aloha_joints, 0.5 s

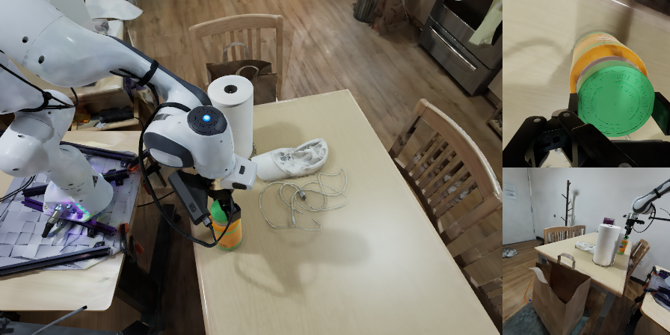R joints -7 -3 -10 -136 0 134 -50, 473 -145 185, 1 0 -100, -56 83 -1, 69. Camera 551 -534 938, -1 57 -82, 100 0 -1
[-0.117, -0.046, -0.182, -2.371, 0.005, 2.339, -0.878, 0.78]

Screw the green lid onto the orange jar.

[-0.133, -0.023, -0.166, -2.367, 0.003, 2.341, 0.093, 0.33]
